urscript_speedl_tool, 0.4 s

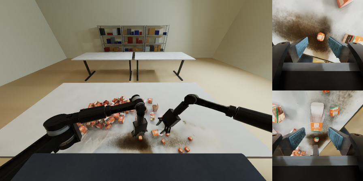R 194 660 298, -40 91 -10, 25 0 -97, 63. L 24 689 260, 0 100 0, 94 1 35, 57. Base. Camera 772, 0 63 78, 100 0 0

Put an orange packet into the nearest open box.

speedl(in_tool([0.005, -0.001, 0.014, 0.01, 0.00, 0.02]), a=5) # right
rq_move(61) # right
speedl(in_tool([-0.001, 0.006, 0.010, 0.00, 0.00, 0.05]), a=5) # left
rq_move(80) # left
set_base([0.000, 0.000, 0.000])
